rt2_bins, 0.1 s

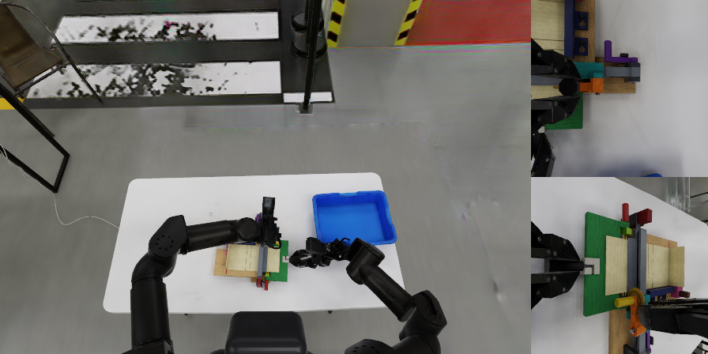R 403 -115 31, 4 70 -71, 100 -5 0, 16. L 480 -11 97, 26 0 -97, -5 -100 -1, 24. Camera 55 -30 1339, 49 2 -87, 1 -100 -2

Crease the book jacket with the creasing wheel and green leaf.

0 128 128 128 128 128 128 255 128 128 128 128 128 128 255
